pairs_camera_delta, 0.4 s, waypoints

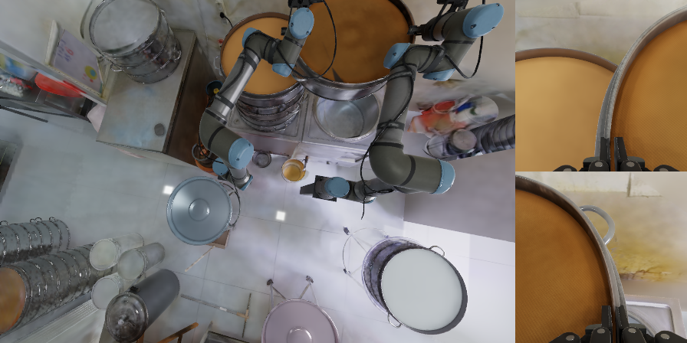R 682 -611 727, 12 -59 80, 99 7 -10, 7. L 175 -650 779, 12 -59 80, 99 6 -10, 7. Camera 1308, -10 -14 -99

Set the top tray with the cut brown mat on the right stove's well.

R: position x=+175 y=+20 z=-23 rotation rx=+0.4 ry=+0.3 rz=-1.2 grip=-6 | L: position x=+175 y=+30 z=-23 rotation rx=+0.4 ry=+0.0 rz=-0.8 grip=-7
